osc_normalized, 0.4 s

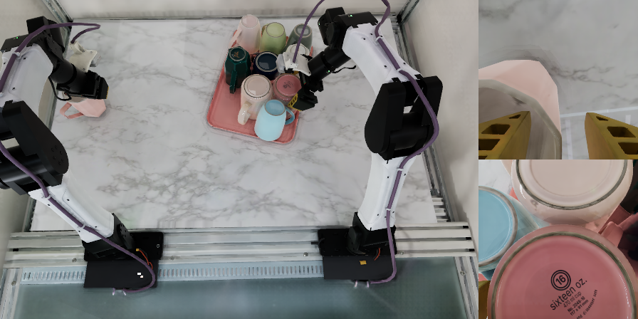R 403 -140 102, -10 60 -80, 99 7 -7, 92. L 406 400 94, 20 -3 -98, -14 -99 1, 37. Camera -34 7 810, 32 -1 -95, -2 -100 0

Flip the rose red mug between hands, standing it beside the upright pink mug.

[0.003, 0.001, -0.002, -0.009, 0.006, 0.002, -1.00, 0.000, 0.000, 0.000, 0.000, 0.000, 0.000, 0.18]
